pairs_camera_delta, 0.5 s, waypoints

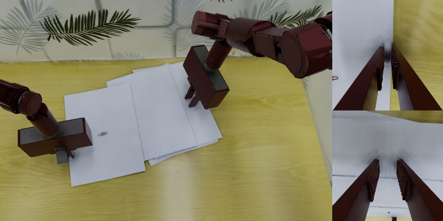R 78 -33 1000, -26 53 81, 36 83 -43, 22. L -276 123 919, 0 46 89, -98 19 -10, 8. Camera 893, 0 -46 -89

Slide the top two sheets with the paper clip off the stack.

R: position x=+0 y=+0 z=+0 rotation rx=-0.1 ry=+0.0 rz=+0.1 grip=-1 | L: position x=-5 y=+2 z=+0 rotation rx=+0.0 ry=+0.0 rz=+0.0 grip=-8
